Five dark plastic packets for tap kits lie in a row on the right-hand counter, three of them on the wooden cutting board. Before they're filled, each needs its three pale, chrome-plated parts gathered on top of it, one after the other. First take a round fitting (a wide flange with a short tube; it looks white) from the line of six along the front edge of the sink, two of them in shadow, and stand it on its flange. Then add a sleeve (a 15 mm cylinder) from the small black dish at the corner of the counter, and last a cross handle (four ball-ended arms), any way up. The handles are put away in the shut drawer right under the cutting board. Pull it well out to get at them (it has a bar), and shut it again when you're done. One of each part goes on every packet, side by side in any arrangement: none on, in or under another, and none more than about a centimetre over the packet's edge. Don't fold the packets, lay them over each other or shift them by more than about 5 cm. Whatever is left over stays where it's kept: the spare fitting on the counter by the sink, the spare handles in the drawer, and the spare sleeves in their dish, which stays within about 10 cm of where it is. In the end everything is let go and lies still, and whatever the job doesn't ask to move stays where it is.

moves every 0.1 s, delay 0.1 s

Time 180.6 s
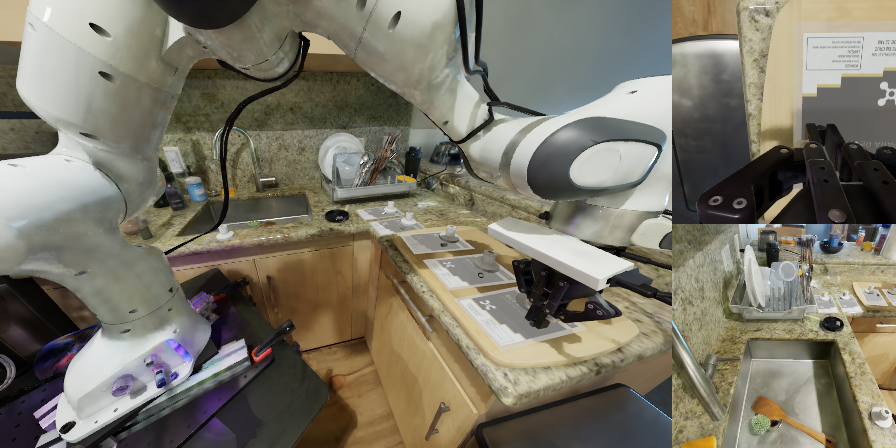C527 R588584308499600495482505598009e477474320

R505496504505498499491
R505497505505498499491
R505498505505498499491
R505497505506498499491
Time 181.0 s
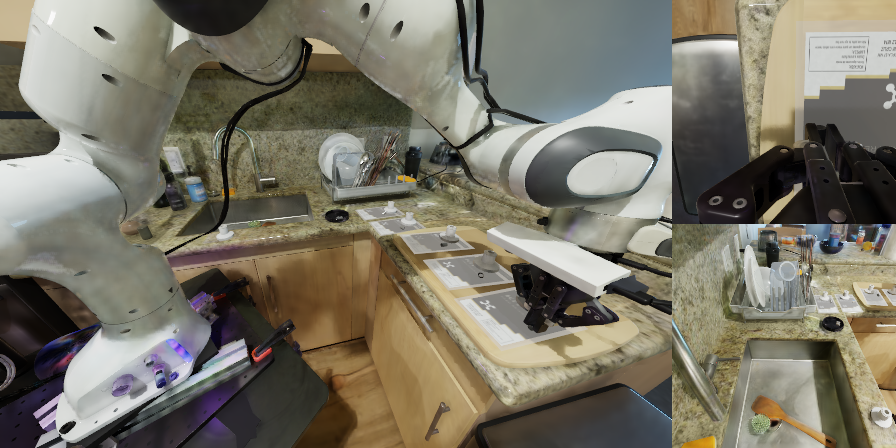C527 R588585308498600495482505598009e478475320

R505497505506498499491
R505497505505498499491
R505497505505498499491
R505497505505498499491
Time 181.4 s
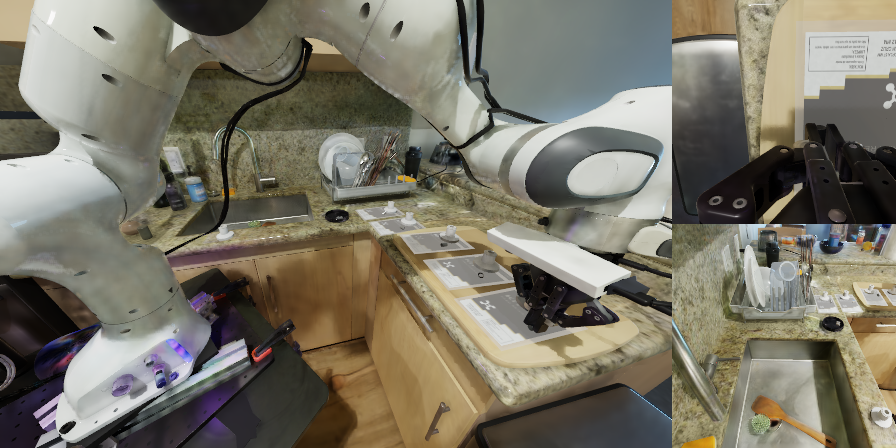C527 R588585308499600496482504598009e478475319

R504497505505498499491
R503497504503498499491
R502497502
R501497502
